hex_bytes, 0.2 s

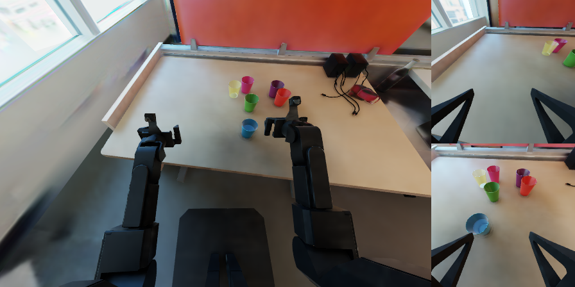R 247 435 347, -1 62 78, 100 1 1, 99. L -215 442 334, -2 38 92, 100 1 2, 99. Base. Camera 612, -1 86 50, 100 2 0

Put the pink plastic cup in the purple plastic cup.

80080080080080080002580080080080080080001A87F80981B
